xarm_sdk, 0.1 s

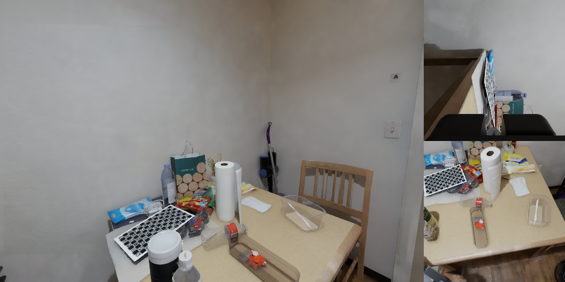R 565 388 58, 100 -2 -2, 2 -3 100, 0. Camera 164 455 525, 79 -60 -14, -61 -79 -4
arm.set_servo_cartesian([565.1, 388.3, 57.5, 91.0, -1.7, 88.9])
arm.set_gripper_position(0)

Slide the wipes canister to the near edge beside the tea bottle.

arm.set_servo_cartesian([582.8, 371.1, 56.7, 90.9, -1.0, 88.5])
